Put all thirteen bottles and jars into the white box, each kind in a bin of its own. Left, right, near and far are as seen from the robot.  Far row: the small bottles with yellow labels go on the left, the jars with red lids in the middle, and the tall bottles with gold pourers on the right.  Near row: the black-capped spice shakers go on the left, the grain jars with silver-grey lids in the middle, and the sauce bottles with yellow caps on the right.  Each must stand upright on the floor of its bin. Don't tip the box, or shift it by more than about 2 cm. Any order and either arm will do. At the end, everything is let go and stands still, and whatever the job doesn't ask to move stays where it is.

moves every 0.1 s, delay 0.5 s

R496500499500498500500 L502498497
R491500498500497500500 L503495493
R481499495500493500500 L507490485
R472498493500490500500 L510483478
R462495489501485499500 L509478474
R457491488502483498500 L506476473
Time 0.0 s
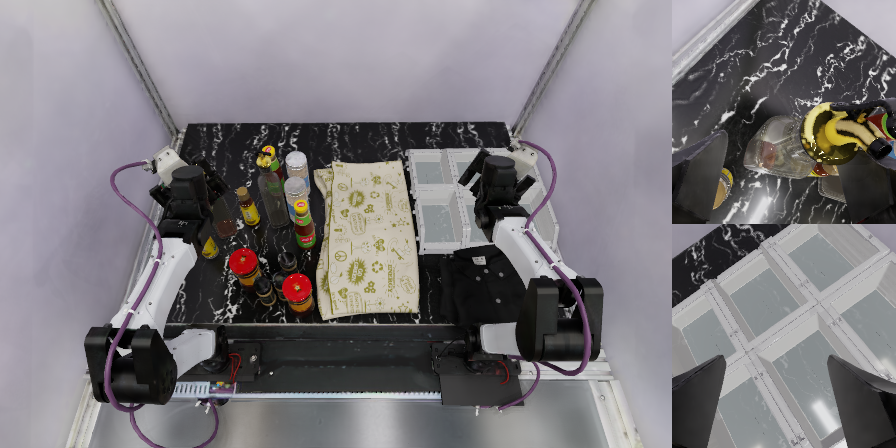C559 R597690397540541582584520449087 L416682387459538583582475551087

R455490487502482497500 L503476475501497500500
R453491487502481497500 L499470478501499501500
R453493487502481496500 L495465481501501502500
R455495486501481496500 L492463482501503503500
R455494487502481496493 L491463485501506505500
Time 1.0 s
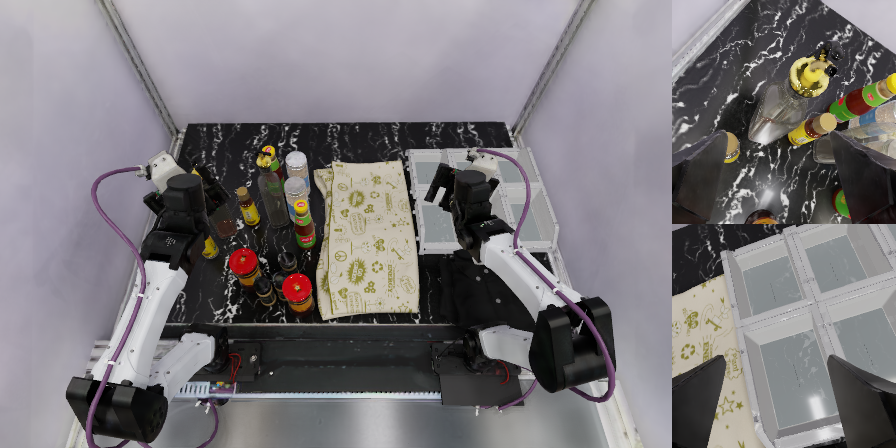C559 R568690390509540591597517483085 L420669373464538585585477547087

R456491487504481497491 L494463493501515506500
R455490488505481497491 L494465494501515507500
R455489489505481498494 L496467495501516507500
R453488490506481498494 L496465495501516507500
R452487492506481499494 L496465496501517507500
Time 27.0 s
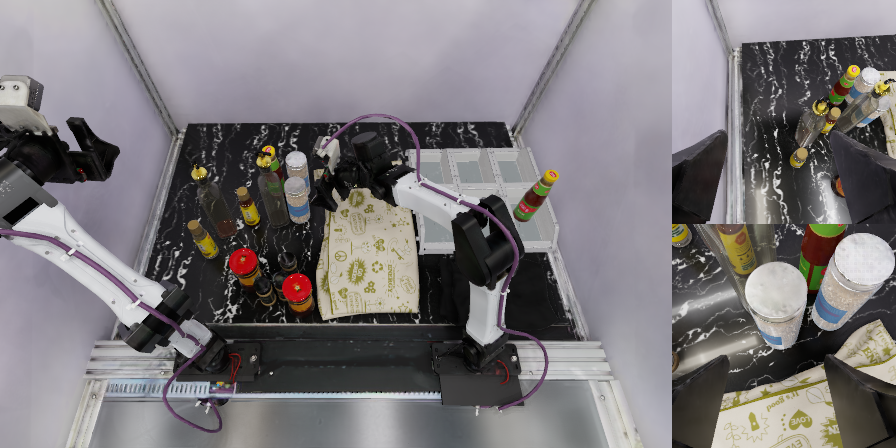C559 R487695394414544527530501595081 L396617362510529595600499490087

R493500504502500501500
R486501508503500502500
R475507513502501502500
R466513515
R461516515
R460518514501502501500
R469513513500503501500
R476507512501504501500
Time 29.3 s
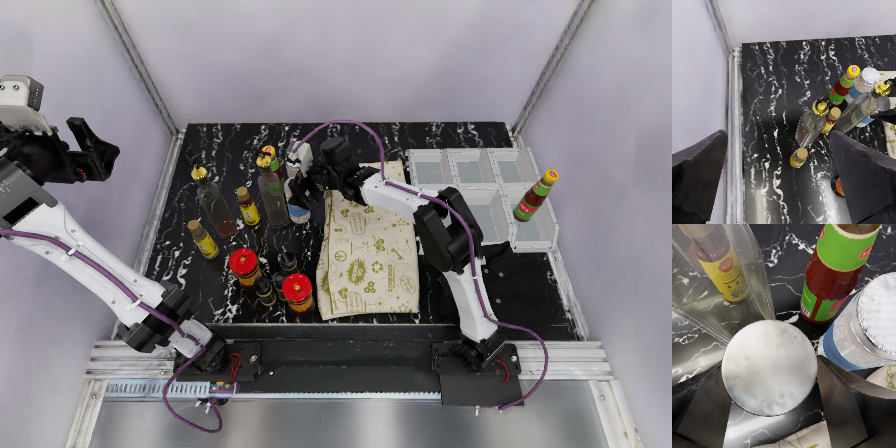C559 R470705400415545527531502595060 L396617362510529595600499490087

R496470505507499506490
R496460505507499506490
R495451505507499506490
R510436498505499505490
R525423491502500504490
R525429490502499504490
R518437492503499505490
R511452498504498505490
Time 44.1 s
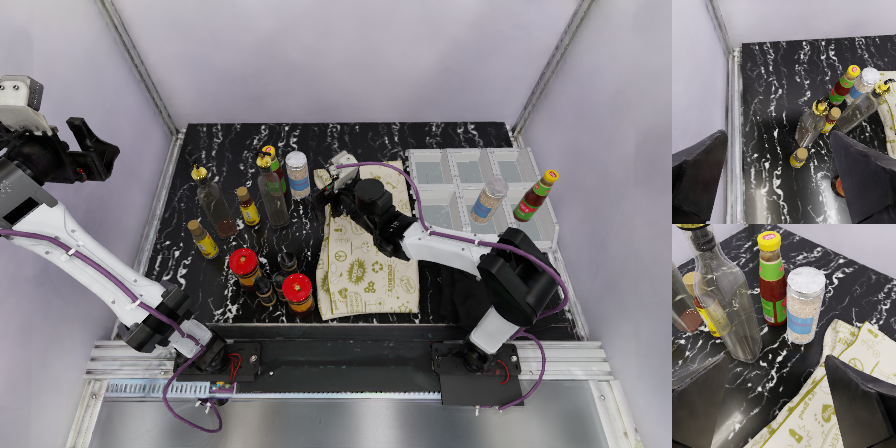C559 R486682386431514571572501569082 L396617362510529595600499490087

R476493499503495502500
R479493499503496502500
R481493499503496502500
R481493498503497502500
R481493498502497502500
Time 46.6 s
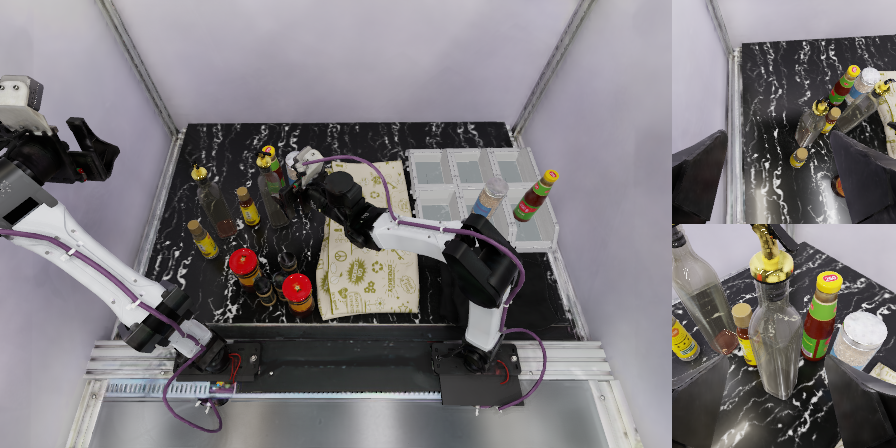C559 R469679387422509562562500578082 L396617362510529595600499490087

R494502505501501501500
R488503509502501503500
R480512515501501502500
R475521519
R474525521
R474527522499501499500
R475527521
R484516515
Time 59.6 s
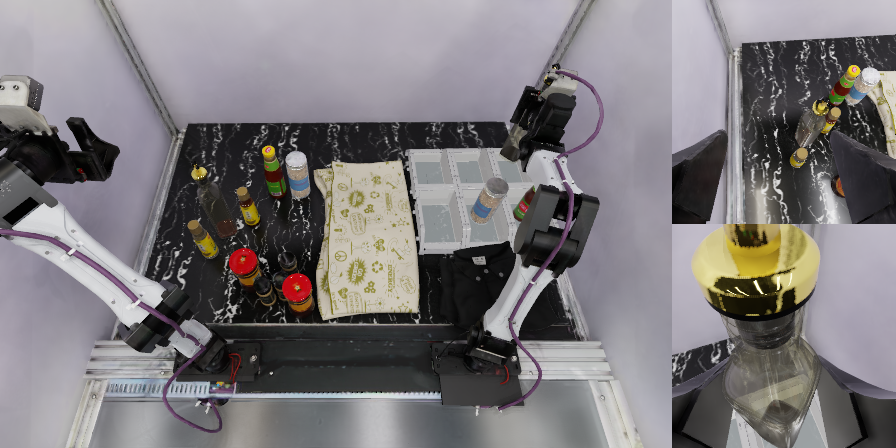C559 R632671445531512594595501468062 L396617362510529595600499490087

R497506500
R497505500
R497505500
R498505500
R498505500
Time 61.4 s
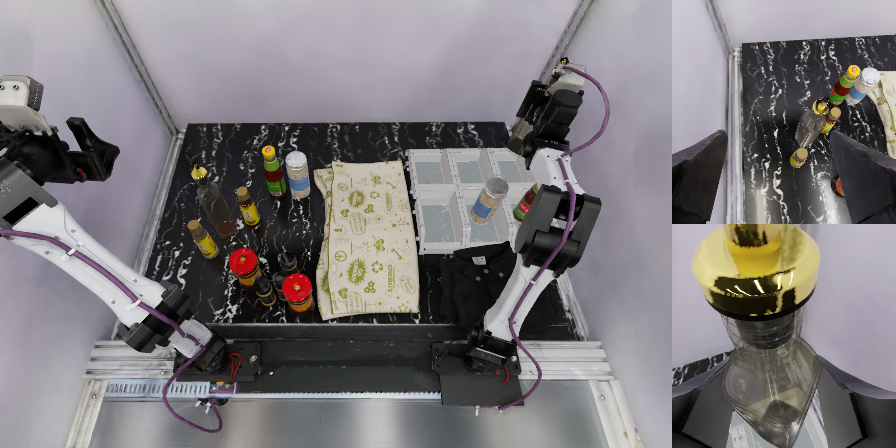C559 R633668445533509594594500467062 L396617362510529595600499490087

R504508501500500501490
R502510502
R502510501
R502509501
R502507501
R503504502504500499490
R502499502504500499490
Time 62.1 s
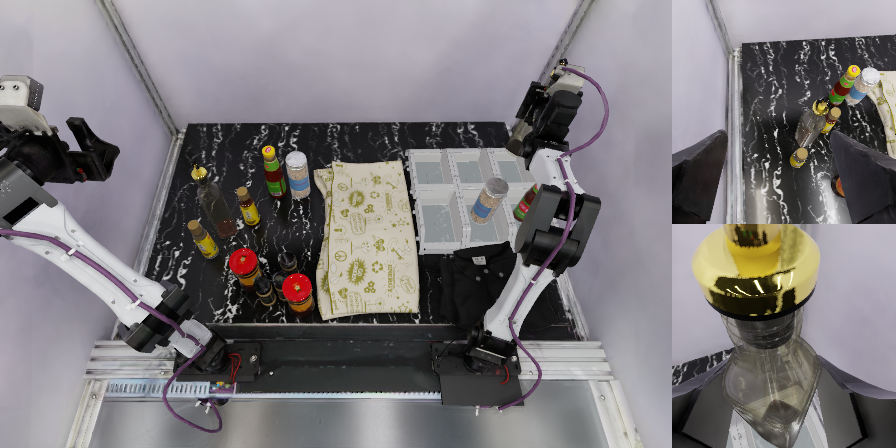C559 R633670445533511594594500467062 L396617362510529595600499490087

R503499502504500499490
R503499502504500499490
R503500502504500499490
R504503502504500499490
R504505502504500500490
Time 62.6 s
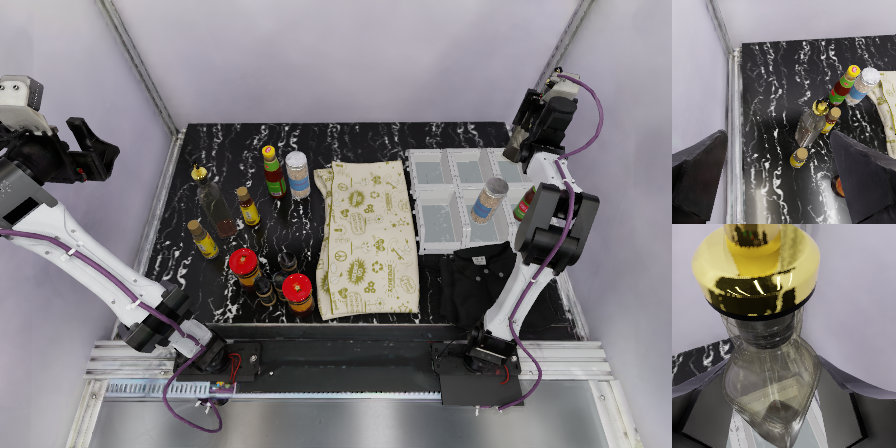C559 R633676445532513594594500467062 L396617362510529595600499490087

R504502502504500500490
R504501502504500500490
R505499502504500499490
R506499502504500499490
R507501502504500499490
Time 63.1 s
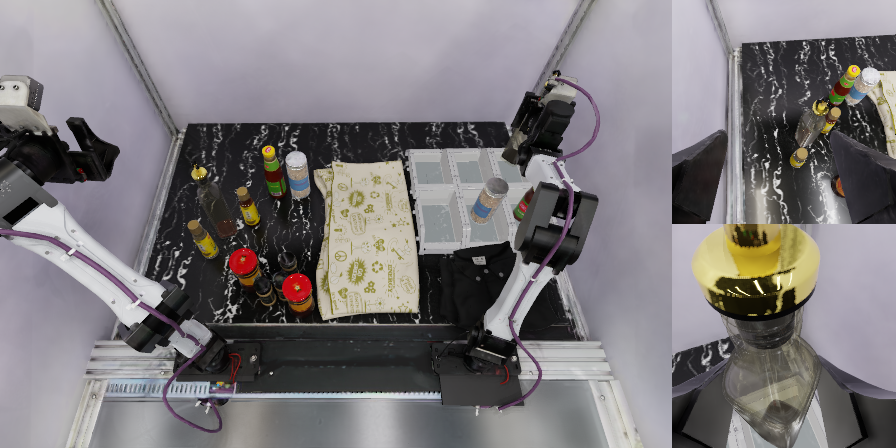C559 R633678445532513594594500467062 L396617362510529595600499490087

R507503502504500500490
R507503502504500500490
R508503501503500500490
R508502501504500499490
R508501501504500499490
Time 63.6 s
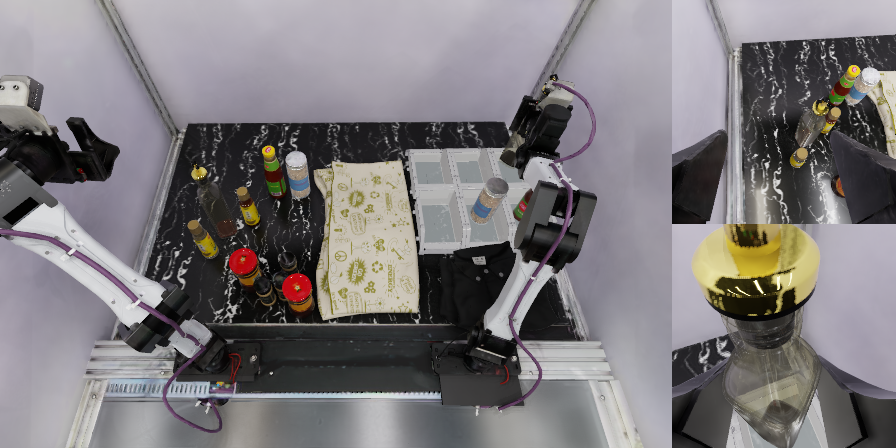C559 R634681446532513594595500467062 L396617362510529595600499490087

R508502501504501499490
R508503502504501499490
R507501501504501499490
R507501500504500499490
R506501500504500499490
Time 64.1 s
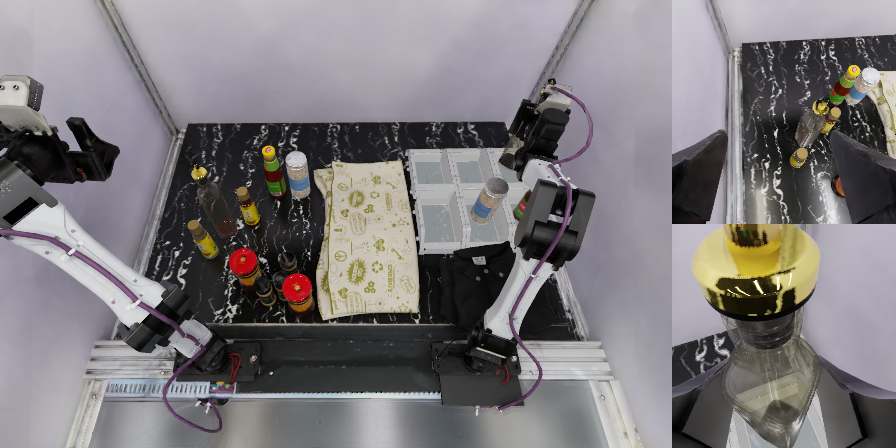C559 R634685446532513594595501468062 L396617362510529595600499490087

R507501500504500499490
R507502500504501500490
R506503500503501500490
R506501500503501500490
R506501500504501499490
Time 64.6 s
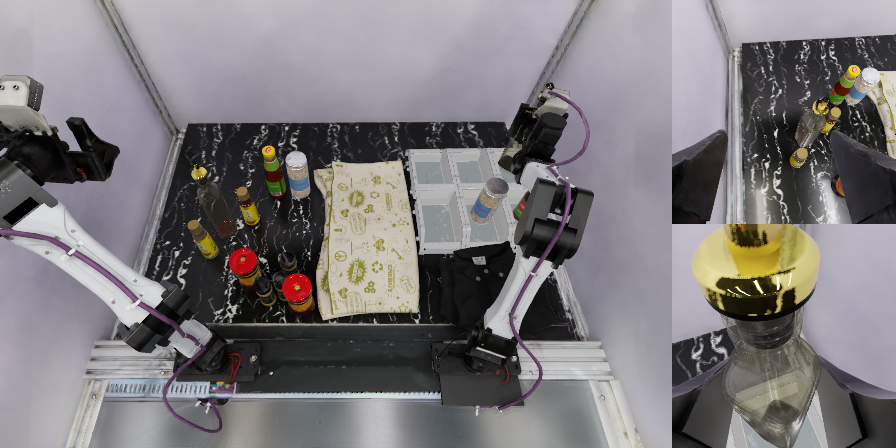C559 R635688447532513594595501468062 L396617362510529595600499490087

R506501500504501499490
R506503499504501499490
R506504499503501499490
R506503500504501499490
R506502500503501500490
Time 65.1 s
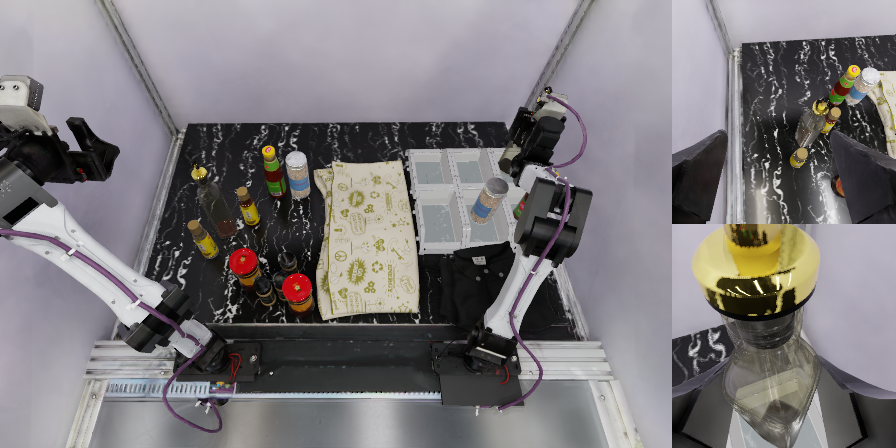C559 R635691447532513594595501468062 L396617362510529595600499490087

R506502499
R505502499
R505502499
R505502499
R505502499
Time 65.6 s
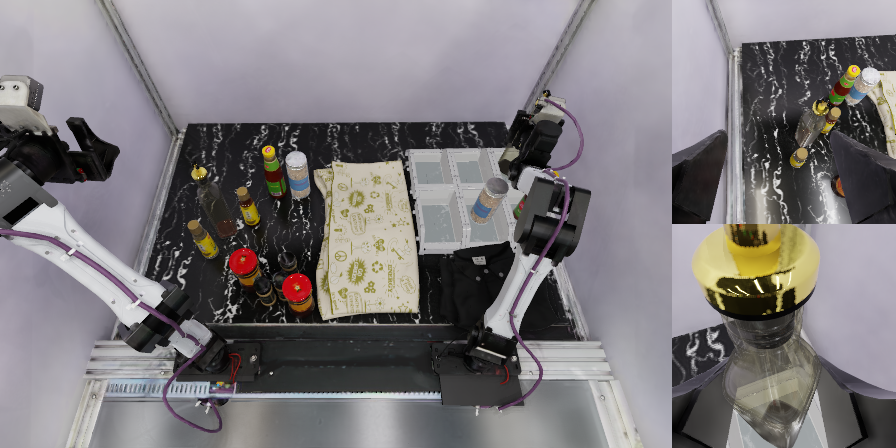C559 R635693447532511594595501468062 L396617362510529595600499490087

R505502498
R504502498
R503502499
R502502500
hold
hold
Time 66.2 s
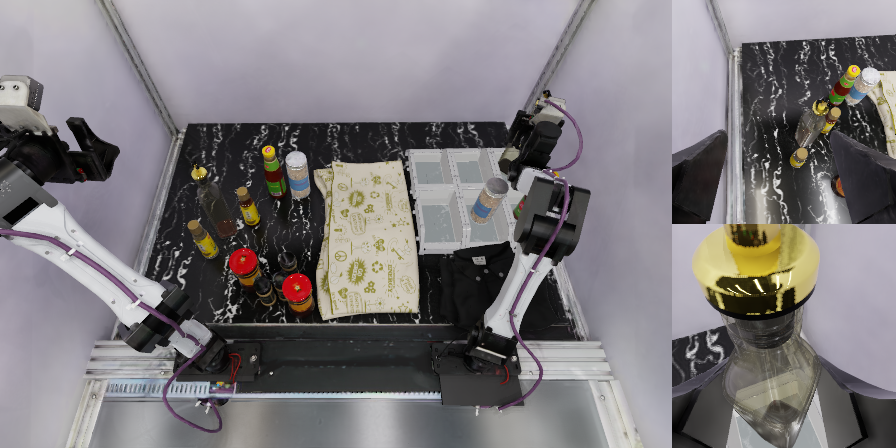C559 R635693447532510594595501468062 L396617362510529595600499490087

hold
hold
hold
hold
R500506500
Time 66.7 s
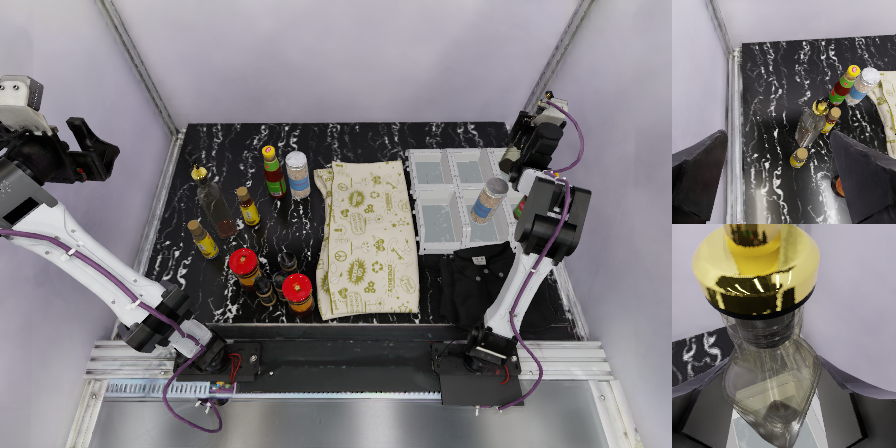C559 R636693447533509594594501467062 L396617362510529595600499490087

R500510499498499501490
R499519497495499502490
R498527496491500503490
R498527496491500503524
R498527496491500503524
R498527496491500503524
R498527496491500503500
R498527496491500503500
R498527496491500503500
R498526496491500503500
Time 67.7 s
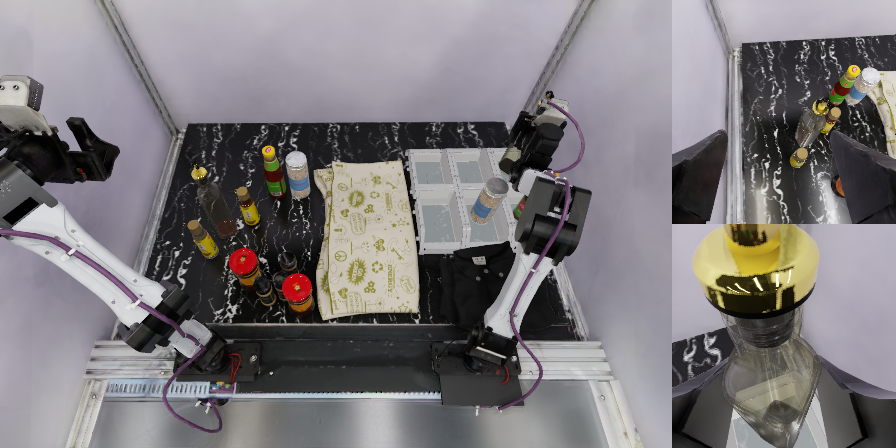C559 R637692447532509594595501467083 L396617362510529595600499490087

R497512493494500502500
R496495490497500501500
R495476487501499499500
R494459483504499498500
R492441478506498497500
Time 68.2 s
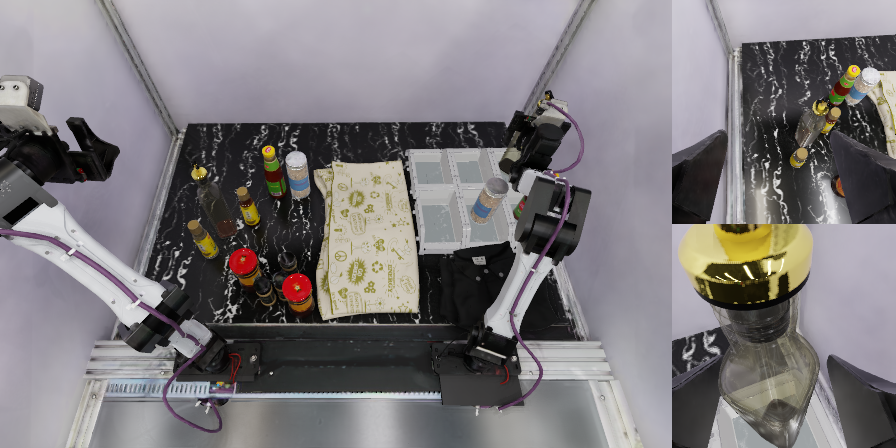C559 R636695447532511594594501467086 L396617362510529595600499490087

R491428475508496497500
R486430471507494497500
R482441467504493498500
R474459465500491499500
R468471464498489500500
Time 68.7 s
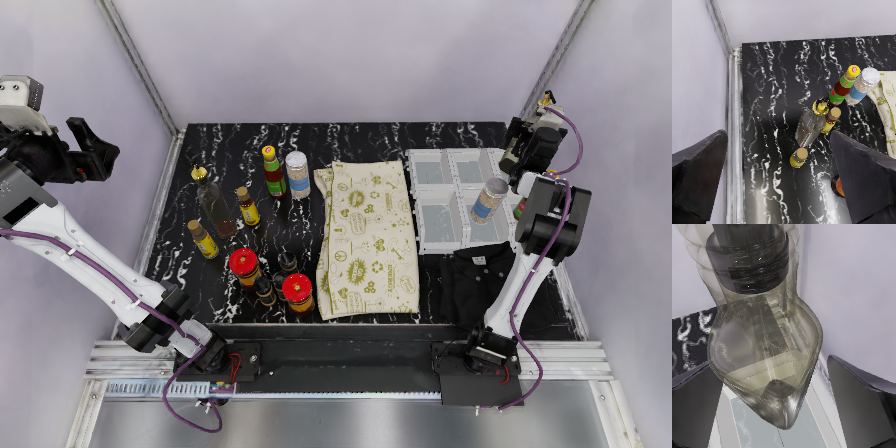C559 R635696443532516593594502467086 L396617362510529595600499490087

R463479464497488500500
R460483464498487499500
R458483465498487499500
R455485466499486498500
R452486467499485498500
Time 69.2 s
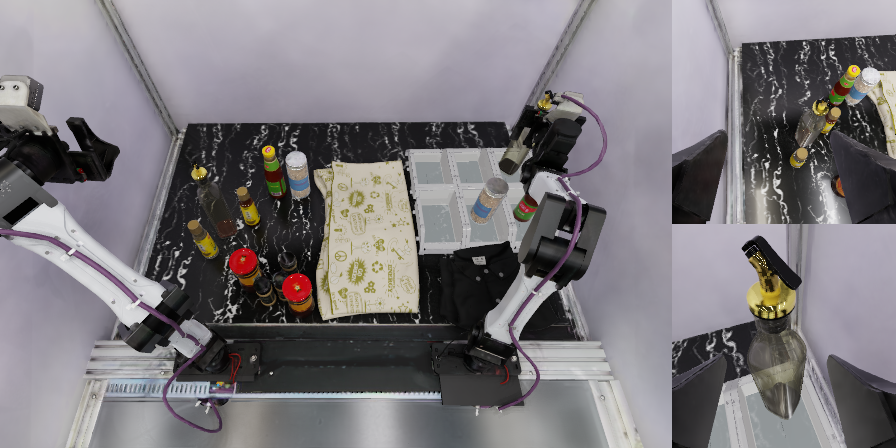C559 R631676433526510596596502474086 L396617362510529595600499490087

R451489468499485498500
R448492469498484498500
R448493469498484498500
R449496468498484498500
R449497468498485498500
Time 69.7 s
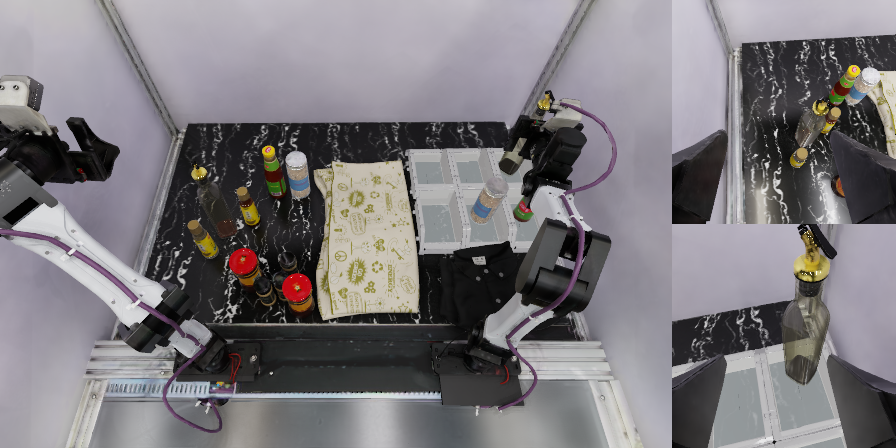C559 R620672420515512598599503485086 L396617362510529595600499490087

R449498467498484498500
R450499468497485498500
R451500467497484498500
R451502467497485498500
R451505466497485498500
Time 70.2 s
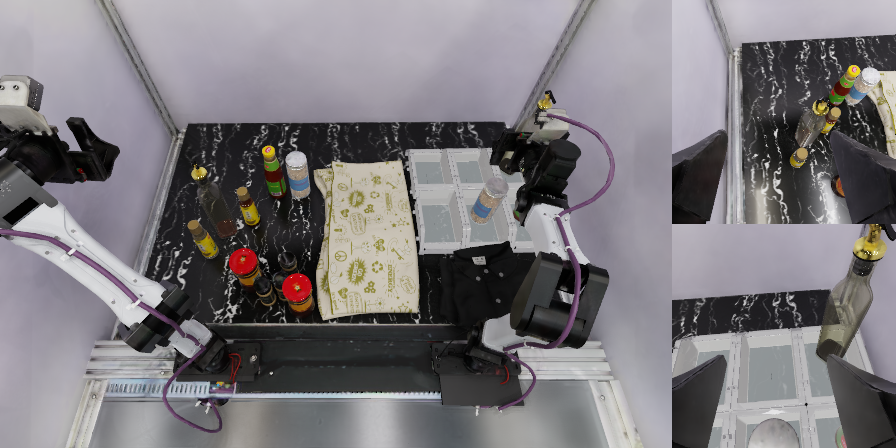C559 R604670409499514599600503500086 L396617362510529595600499490087

R451506466496485497500
R453507465496485497500
R454507466496485497500
R455509465496485498500
R455510465496485498500
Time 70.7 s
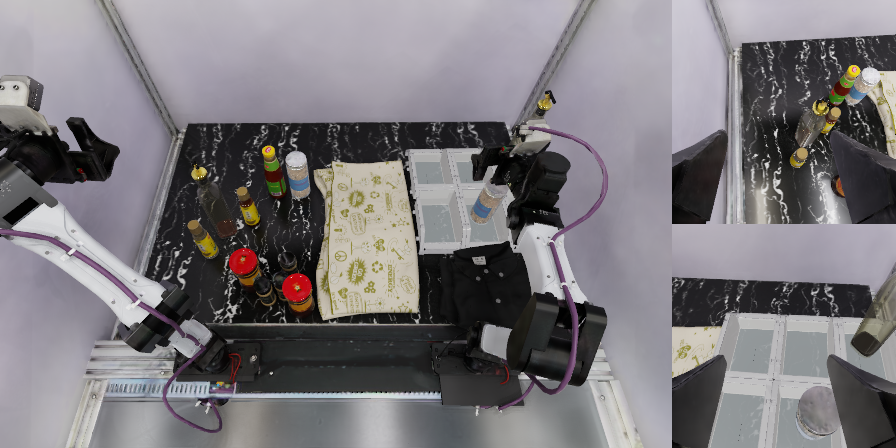C559 R590668400485515598599503514086 L396617362510529595600499490087

R456511465496485498500
R456512465496485497500
R456513465496486497500
R457513466496486497500
R460514466496487497500
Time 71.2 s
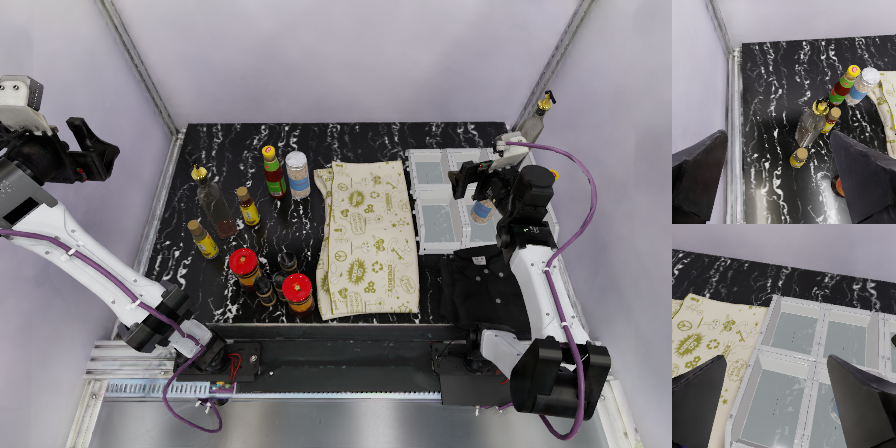C559 R572668387469518593595502532086 L396617362510529595600499490087

R463515468496489496500
R465516468496490496500
R465517468496490496500
R467517469497490496500
R468517470497491497500
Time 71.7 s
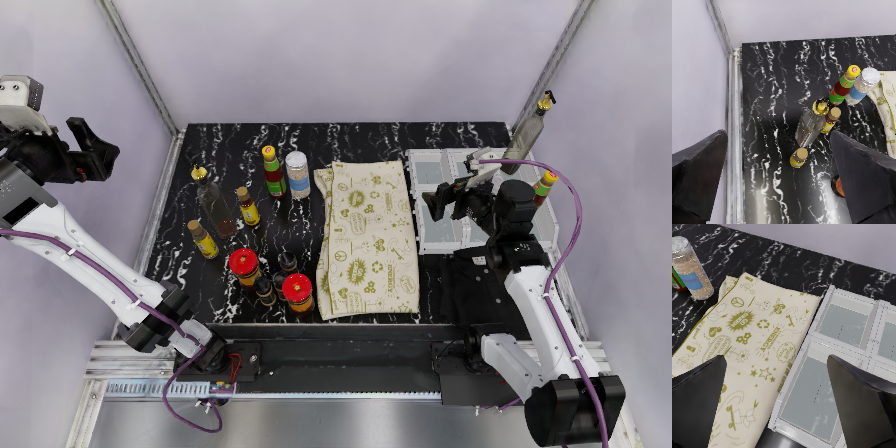C559 R556669376452520586588503548086 L396617362510529595600499490087

R468517471497491497500
R468518471497491497500
R469517472497492497500
R470518472498492497500
R470518473498492498500
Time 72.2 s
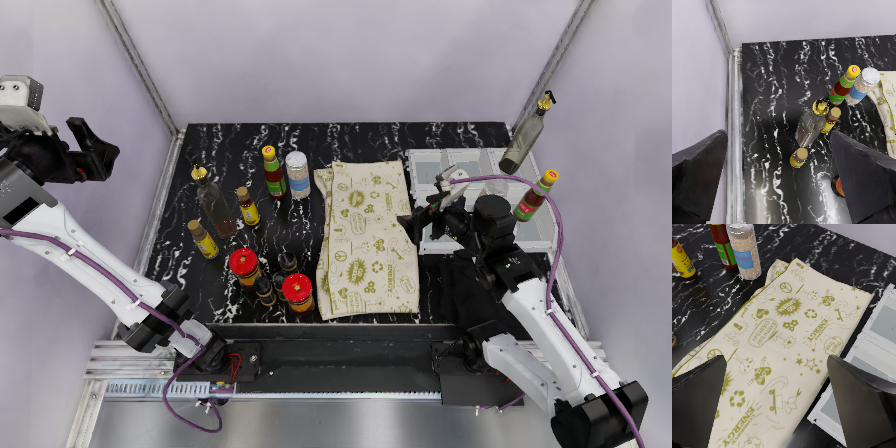C559 R539673363437524574576501565086 L396617362510529595600499490087

R470519475499492498500
R469518476499492499500
R467516477501492500500
R467516477501492500500
R467515478501491501500
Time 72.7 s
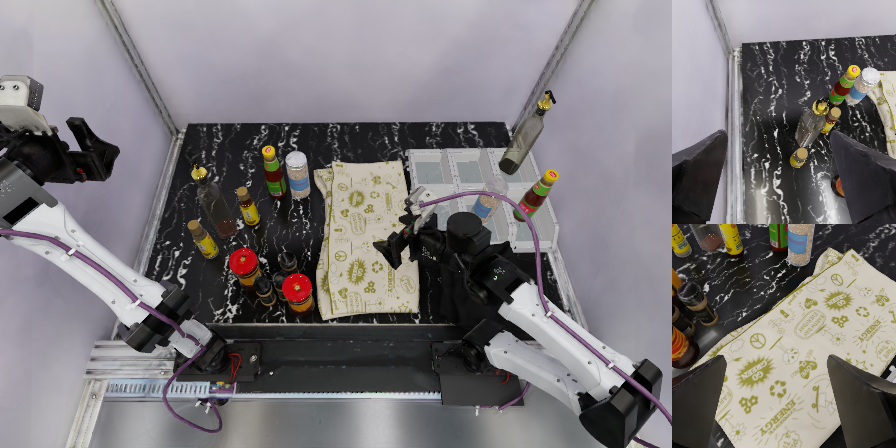C559 R525679351426529561564501577086 L396617362510529595600499490087

R467514478501491501500
R467514479502491502500
R466513478502491503500
R468511480502492503500
R475506485502494504500
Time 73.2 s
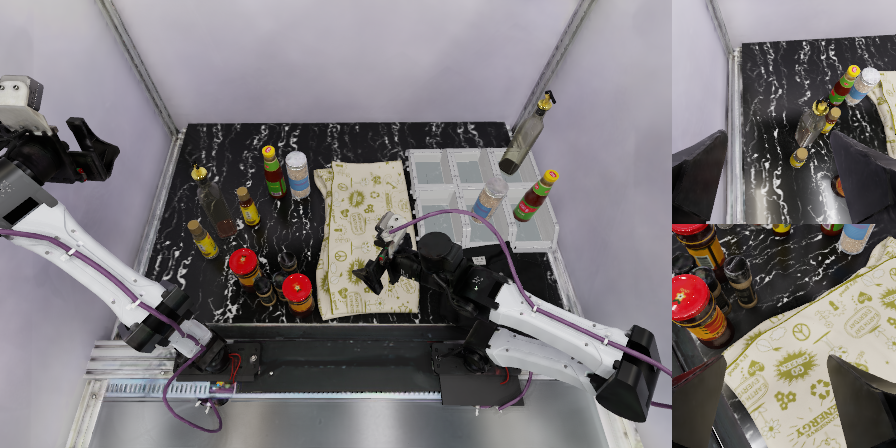C559 R512688340419534548552501586086 L396617362510529595600499490087

R479503488503495505500
R482501490503496505500
R483502491502496504500
R486502491502497503500
R488500493502498503500
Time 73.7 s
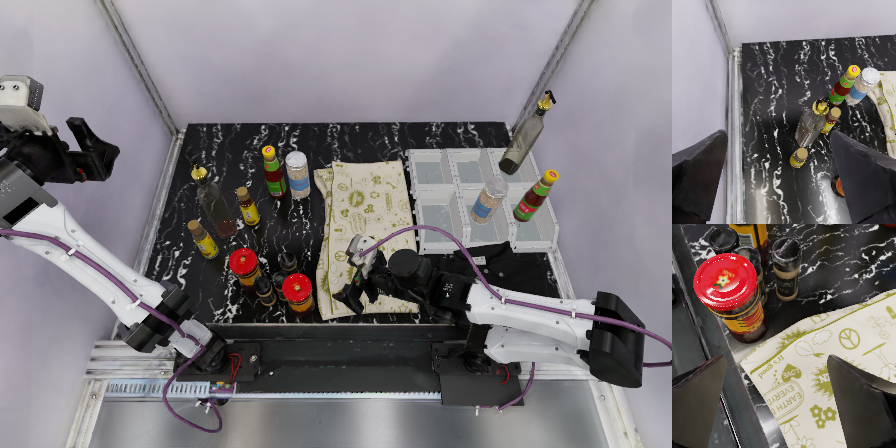C559 R501696332415538537540501591086 L396617362510529595600499490087

R489499493502498504500
R490499494502498504500
R491500495502498503500
R493499495502499503500
R493499494501498502500
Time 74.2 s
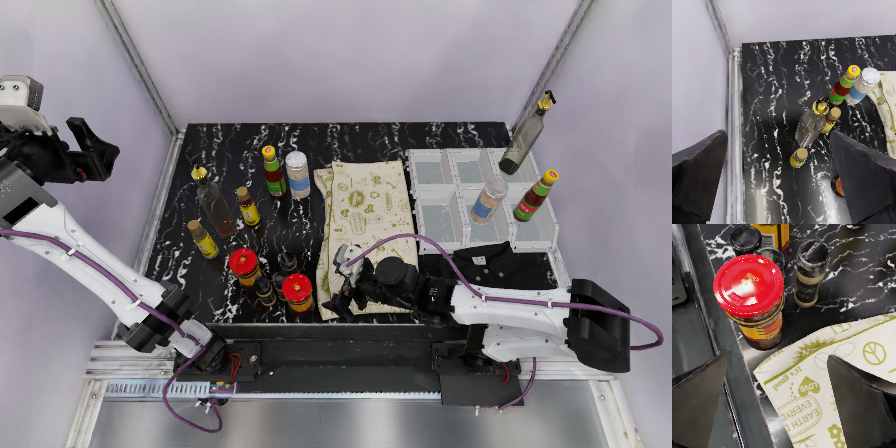C559 R495699329413537532535501594086 L396617362510529595600499490087

R493499494501498502500
R494499495
R495497495501499503500
R496495495502499503500
R497494496502499503500
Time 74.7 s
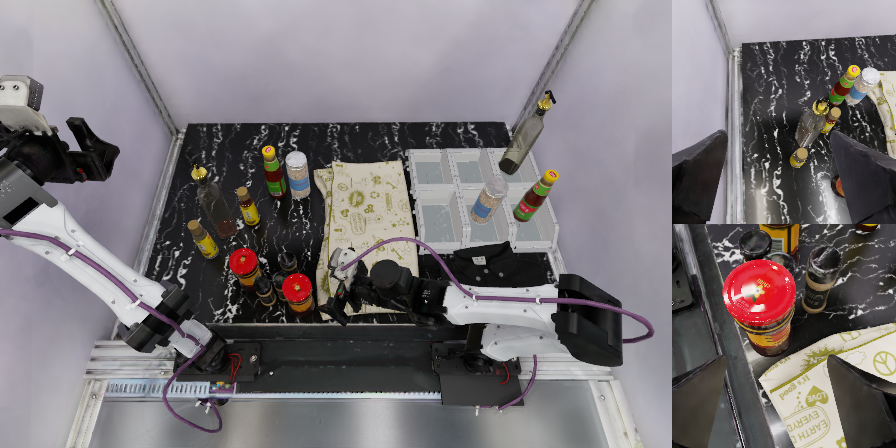C559 R492700328412536530533501594086 L396617362510529595600499490087

R498495496502499503500
R498496496
R499497497
R500498498
R501498501
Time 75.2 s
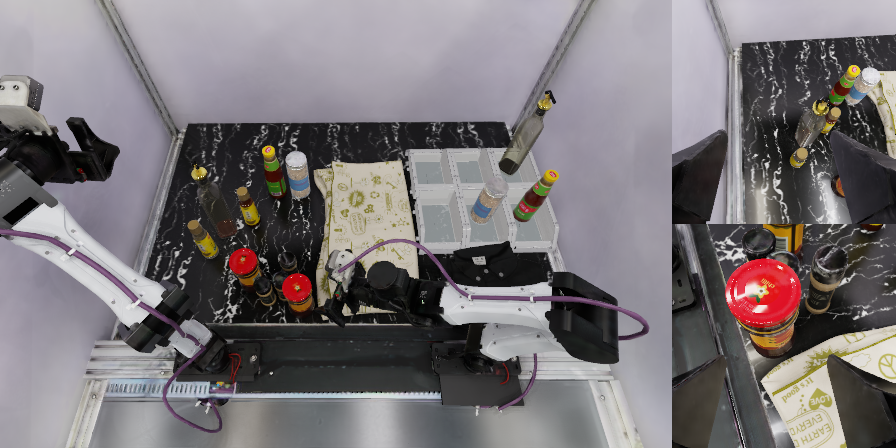C559 R491701327411536530532501595086 L396617362510529595600499490087

R501498501
R501498501
R500498500
R500498500
hold
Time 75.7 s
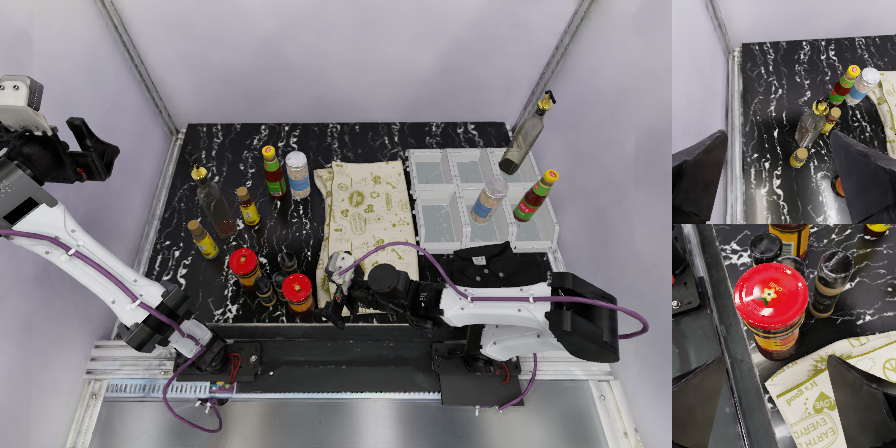C559 R491701326411534529531501595086 L396617362510529595600499490087

hold
hold
hold
hold
R493497502500500502500
R486494504501500504500
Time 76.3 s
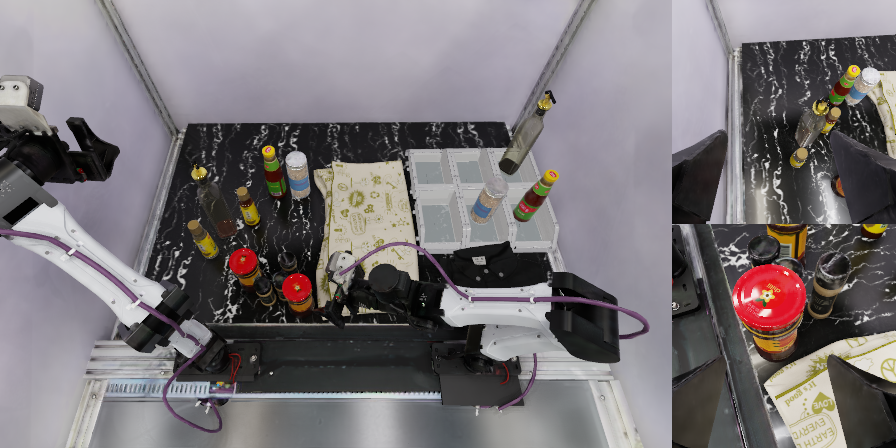C559 R491700326410533530532500595086 L396617362510529595600499490087

R472498506501500504500
R461504508
R452506511
R448502515501501504500
R460493513501501506500
R467490512501501506500
R474490509501500506500
R481494507500500503500
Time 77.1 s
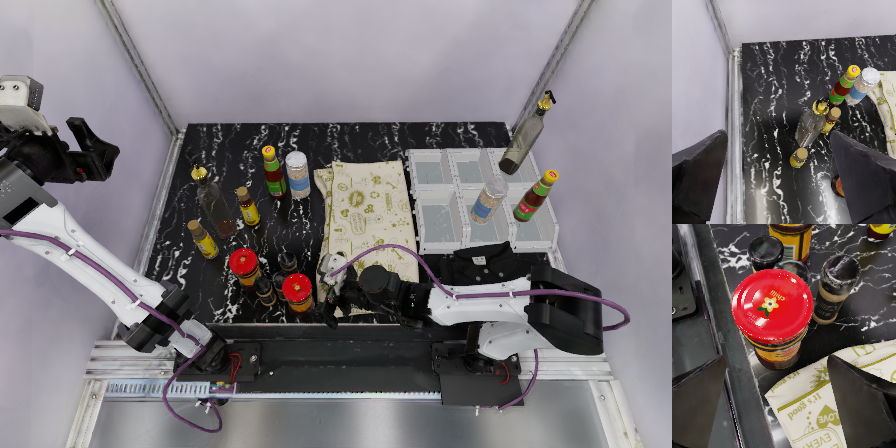C559 R484706327411535529531500595086 L396617362510529595600499490087

R489501504499500500500
R494501503499500499496
R495499503
R494499503
R494499502
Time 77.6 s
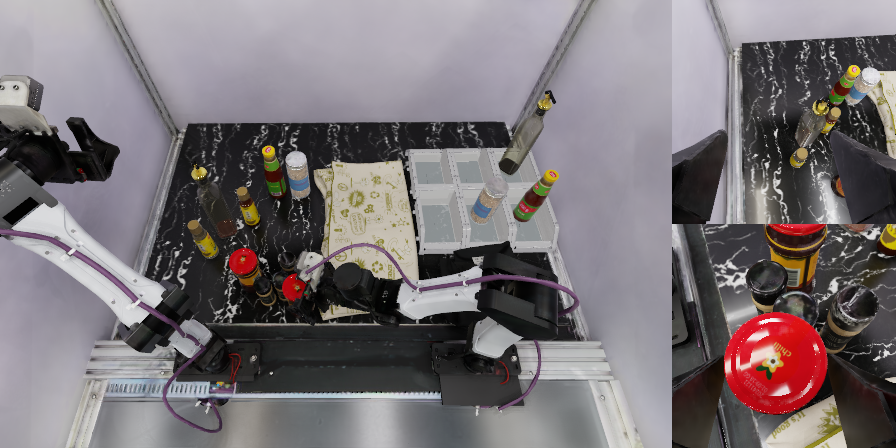C559 R473707331410533530531500595086 L396617362510529595600499490087

R495499502
R495499503
R495499502499500500460
R497501501499500499460
R499503500499500499460
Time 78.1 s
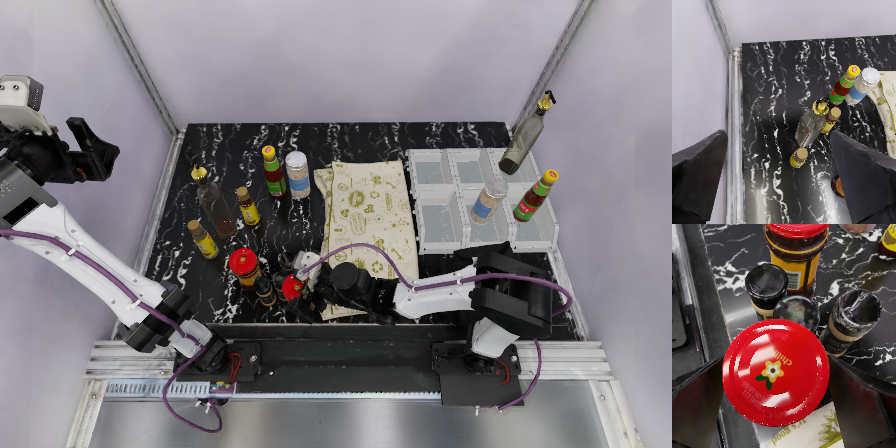C559 R473707331410533530531500595083 L396617362510529595600499490087

R500503499499500499460
R500503499499500499460
R500503499499500500460
R494481501502500507490
R488459504504500514490
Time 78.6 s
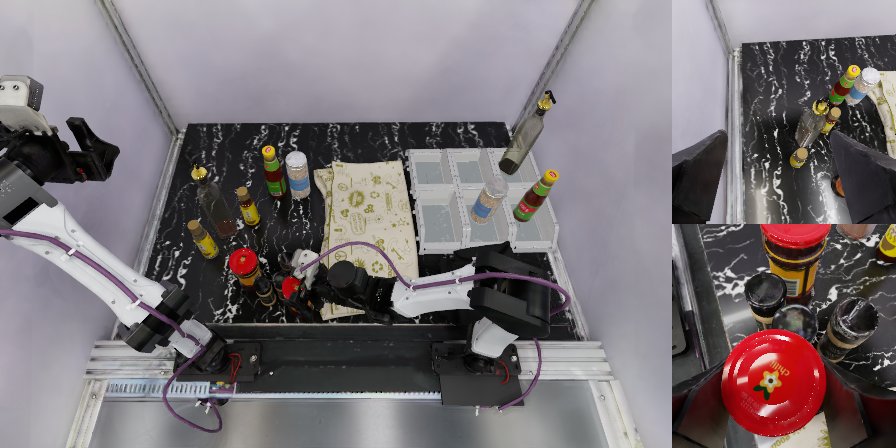C559 R472706331410533530532500595066 L396617362510529595600499490087

R486448504504500515490
R486438504505500516490
R498436499504500513490
R512434495504500512490
R525432492504500512490
R532432490504500512490
